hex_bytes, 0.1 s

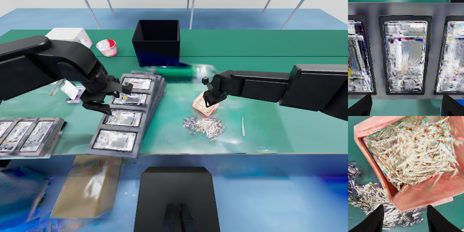R 199 474 342, 0 100 1, 89 -1 46, 46. L -226 329 237, 0 100 0, -9 0 -100, 76. Base. Camera 573, 0 87 49, 100 0 0

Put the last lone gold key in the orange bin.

76F7BF81C8187E07E985B8008008008008008003CE800800800
